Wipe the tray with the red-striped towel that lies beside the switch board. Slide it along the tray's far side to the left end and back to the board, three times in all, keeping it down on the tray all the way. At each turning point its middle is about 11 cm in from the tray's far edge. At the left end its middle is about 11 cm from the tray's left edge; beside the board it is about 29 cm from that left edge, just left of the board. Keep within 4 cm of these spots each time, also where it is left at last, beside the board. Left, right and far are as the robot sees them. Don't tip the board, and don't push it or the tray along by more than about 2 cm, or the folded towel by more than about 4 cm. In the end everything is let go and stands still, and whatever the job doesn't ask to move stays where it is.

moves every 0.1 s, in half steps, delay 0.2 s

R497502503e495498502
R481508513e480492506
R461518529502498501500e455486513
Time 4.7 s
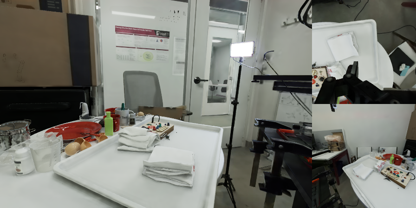C511 R528447330492599486447484417088e652372317

R434530550504494502500e424478523
R410544574504492500500e391472535
R390560596505490498500e359472547
R373580614506488496500e331476561
R360602628508486497500e310488573
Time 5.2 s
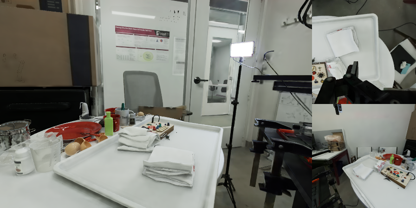C511 R521452335491599487448484416088e643370320

R357626640509484495500e297504583
R358650647509482495500e290524593
R367672651509480495500e291548598
R379690654509480495500e295570602
R395704653509480495500e308590603
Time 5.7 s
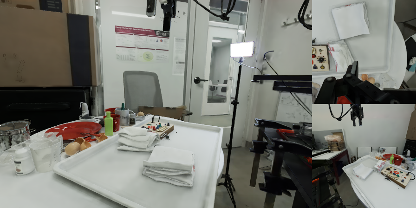C511 R503471355493599491453488412088e617368330

R412710645509478495500e326606602
R429712635509478495500e345618598
R448708623509478495500e365626591
R462696610508480497500e387626581
R473676595508480497500e408618569
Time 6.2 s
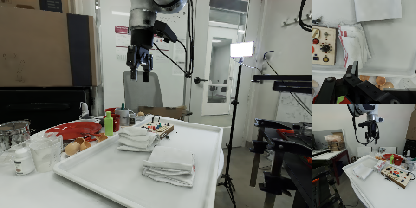C511 R488509381497600495463494407088e585381348

R480648581507482499500e429606556
R482612564506484501500e449586541
R482572547506488501500e466560527
R481536533505492502500e480536515
R481510524505494502500
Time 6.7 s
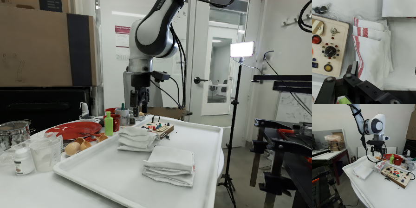C511 R487544396501600497473498404088e568402360

R485496520505496502500
R487494518504496502500
R491494516504496502500
R491496516504496502500
R494498513
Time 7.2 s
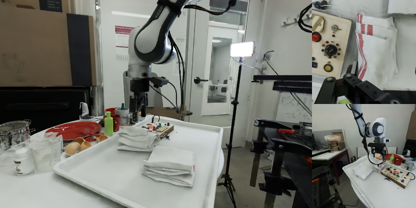C511 R486547398501600498474498404088e566405362

R496500509
R498502505
R497502501
hold
hold
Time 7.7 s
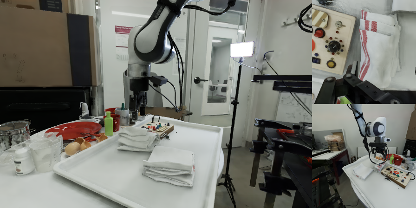C511 R485547400500600500475500403088e566406362

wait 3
R497516503
R494534504
R493550506
R492560508
R493564506
R495558507
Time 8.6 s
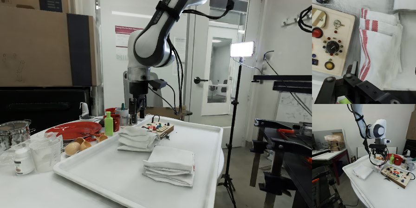C511 R485551400500600499476499403088e565409363

R496550505
R496540505
R494532504
R494524504
R496520505
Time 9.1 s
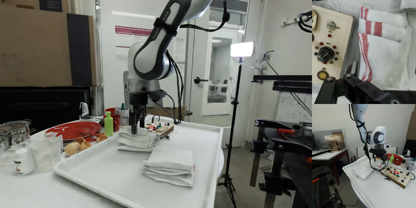C511 R485561400500600499476499403088e562416365

R497520503
R498520504
R498516504
R498510504
R497504503501502498460
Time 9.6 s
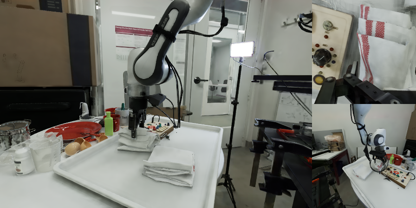C511 R484565401500600499476499403088e560419365

R497500501501502498460
R499500502501502498460
R501500498501502498460
R506504496501502498460
R512508492499502497460
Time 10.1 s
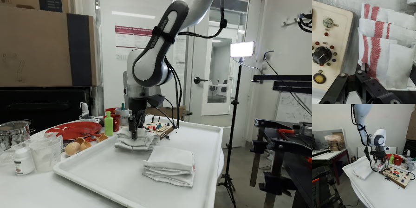C511 R483565402499600500476500403060e560420365

R516512489497502497460
R515512491497502497460
R515512491497502497460
R515512491
R513512490
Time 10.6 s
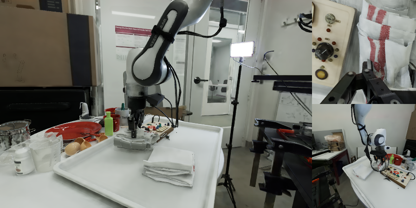C511 R482564402499600501476501403049e560420365

R515512491
R515512491
R513514490
R513516490
R513516490
R513516490
R513516490
R513516490
R513516490
R513516490
R513516490
R513516490
R502516477497508497490
R489514465497514497490
R472514440497518497490
R457514420497518497490
R449514407497518497490
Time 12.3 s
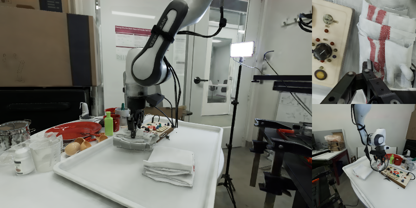C511 R481564401499600501473501404049e559420364

R460514428497514497490
R463512431495514498490
R464512429495516498490
R460512421495518498490
R468512433495516498490
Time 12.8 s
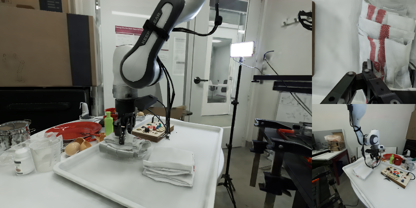C511 R473565387499600502467502406048e555421356

R467512426495516496490
R466512424495516496490
R462512413495518498490
R470512430495514498490
R475512439495518498490
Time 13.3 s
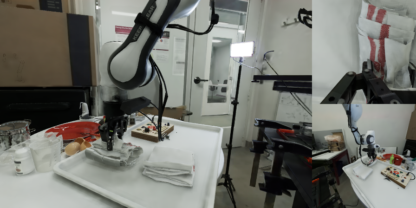C511 R466565376499600502462501408048e552423351

R480512447495522496490
R499512487495518496490
R517512521495512496490
R533510554495510498490
R547510578495508498490
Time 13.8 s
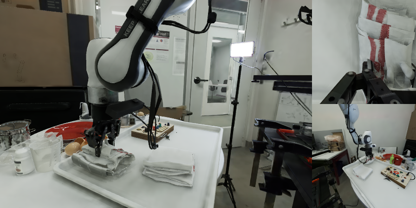C511 R461565366499600502454501411048e550425345

R558510591495506498490
R555510574495504498490
R560510572495502498490
R563510570495500498490
R568510574495500498490
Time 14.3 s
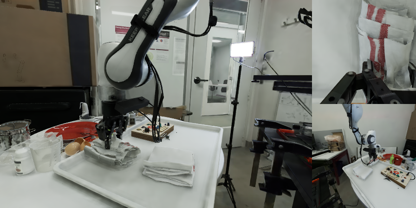C511 R465565380499600502451502413048e552425351

R563510561495500498490
R563510565
R565510566
R568510574
R560510562
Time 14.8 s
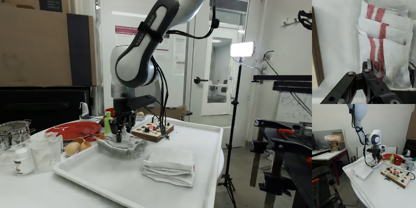C511 R472565394500600502452502413048e555424357

R561510560
R559512559
R537510514
R517510472
R496510430
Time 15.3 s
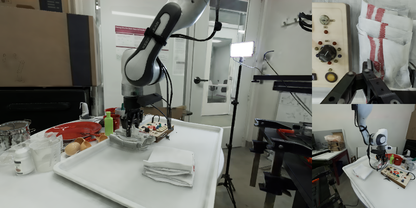C511 R478565407500600502452502413048e557424363

R481510404
R473510388496502500490
R481510400496504500490
R482512402494506499490
R482512407494506499490
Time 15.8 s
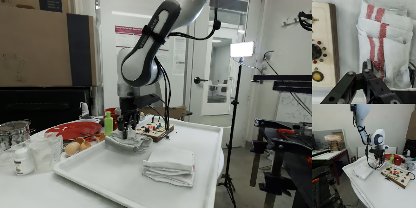C511 R474565398500600502453502412048e556424360

R479512403496506500490
R484512417496506500490
R482512413496506500490
R479512414496506500490
R472512409496506500490
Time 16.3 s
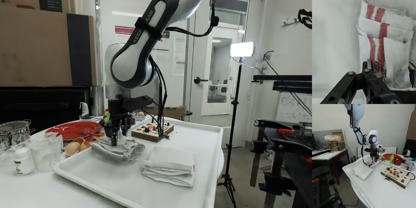C511 R468565383500600502453502412048e553424352

R475512423496506500490
R472512424496506500490
R471512426495506498490
R491512470495506498490
R510512511495506498490
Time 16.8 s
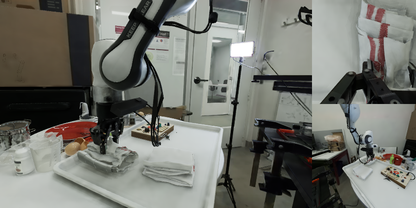C511 R463565370499600502454501411048e551424347

R531510553495506498490
R544510579495506498490
R555510594495504498490
R553510578495504498490
R558512572495502498490
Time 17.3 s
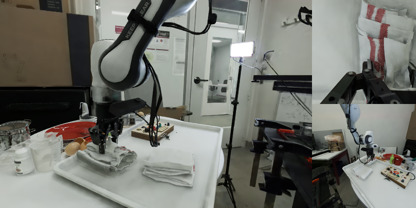C511 R463565373499600502452501412048e551425347

R561512569495502498490
R566510573
R563510561
R565512566
R566512569
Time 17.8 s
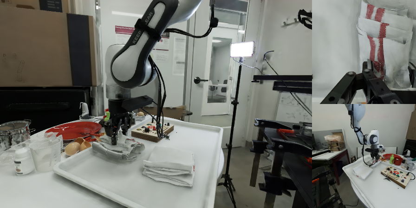C511 R469565388500600502451502413048e553424355

R568512574
R563512561
R561512560
R560512557
R537512514
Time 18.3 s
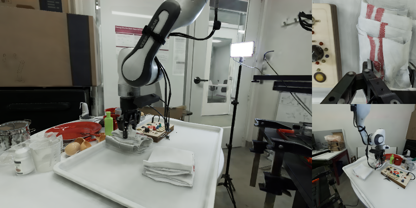C511 R475565401500600502451502413048e556424361

R517512472
R496512430
R481510404
R474510386
R480512397494502499490
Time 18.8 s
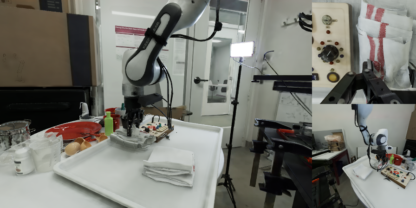C511 R478565406500600502452502412048e557424363

R483512401494504499490
R483512405494506499490
R480512402494506499490
R485512415494506499490
R480512412494506499490
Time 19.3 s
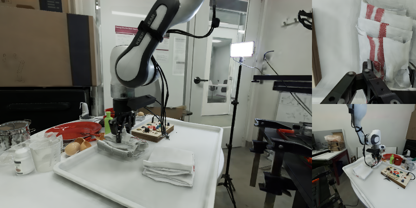C511 R471565391500600502453502412048e554424356

R476512411494506499490
R472512405494506499490
R475512419494506499490
R472512420495506498490
R471512422495506498490
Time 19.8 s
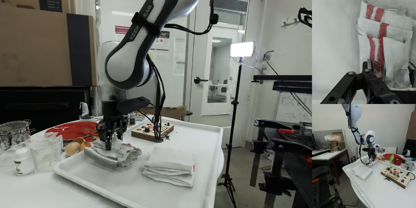C511 R465565375499600502454502411048e552424349

R490512463495506498490
R509512504495506498490
R530512546495508498490
R544510574495508498490
R554512592495506498490
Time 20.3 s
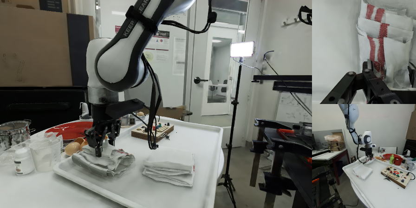C511 R461565367499600502453501412048e550425345

R553512578495502498490
R559512574495502498490
R563512570495500498490
R568512574495500498490
R563512561
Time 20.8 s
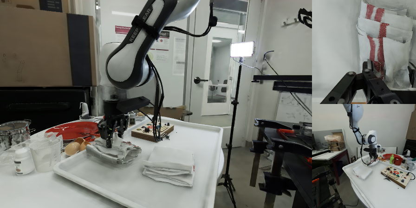C511 R466565382499600502451501413048e552425352

R564512563
R563512561
R560512557
R558512552
R551512542
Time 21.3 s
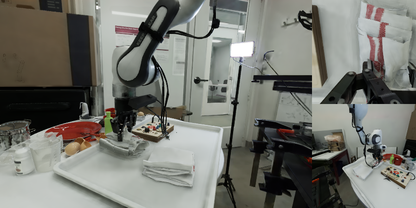C511 R472565395500600502452502413048e555424358

R542512523
R539512515
R536512512
R536512512
R537512514
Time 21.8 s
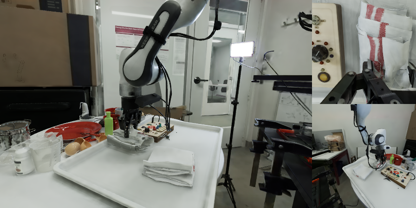C511 R476565403500600502451502413048e557424362

R537512514
R537512514
R536512514
R534512506
R530512500
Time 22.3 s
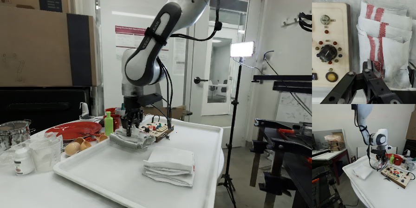C511 R478565406500600502452502413048e557424363

R528512497
R527512494
R527512494
R527512494
R527512494
R527512494
R519506496494502499540
R512500497494502499540
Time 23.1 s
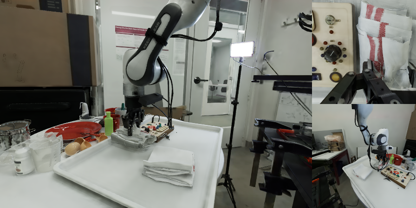C511 R479565408500600502452502413048e558424364

R512500497494502499540
R511496496496502500532
R508484497495500502522
R506472496495500502513
R506440496
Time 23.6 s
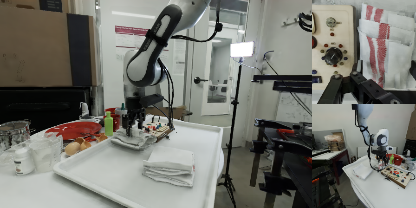C511 R480566408501600502451502413075e558424364

R506410496
R518372488
R533346480494500499500
R547330473493500497500
R550368472493500497500
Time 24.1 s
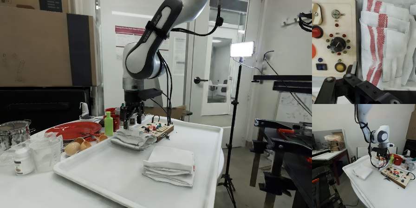C511 R478557410499600503451502413088e560419363

R553370469493500497500
R548414471493500497500
R542446475493500497500
R534470478493500497500
R529484480493500497500
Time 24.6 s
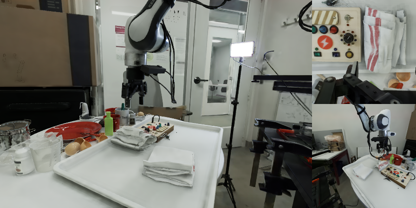C511 R481535408499600503451502413088e567403360

R523486482495498498500
R517484486
R511484490
R505488493
R500494496
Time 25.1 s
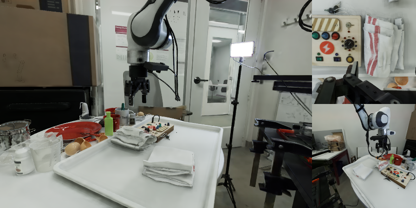C511 R484534407501600501451502413088e569400359

hold
R496504498
R496506500
R497504503
R497504503
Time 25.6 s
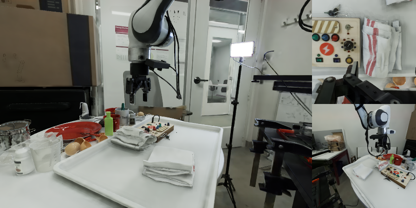C511 R485532405500600500452500413088e570399359

R497504503
R497504503
R495504502
R495504502
R495504502
R497504503
R497504503
R494502504
R494500504
R494500504
R495500502
R497500503
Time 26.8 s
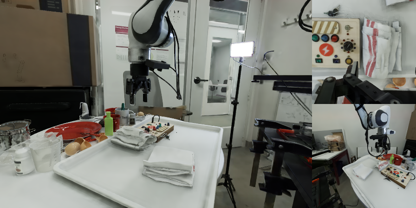C511 R485532405500600500452500413088e570399359

hold
hold
hold
hold
hold
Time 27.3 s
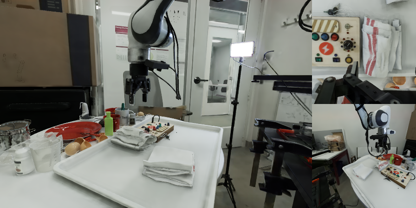C511 R484532406500600500452500413088e570399359

hold
hold
hold
hold
hold
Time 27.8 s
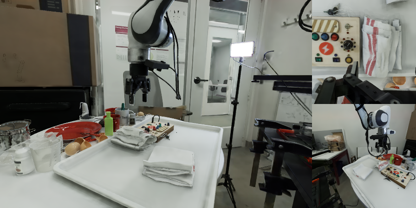C511 R484532406500600500452500413088e570399359

hold
hold
hold
hold
hold
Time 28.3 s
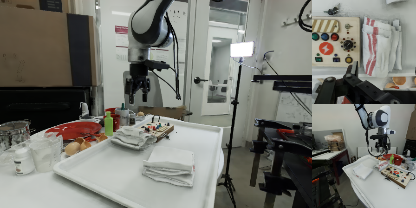C511 R484532406500600500451500413088e570399359

done
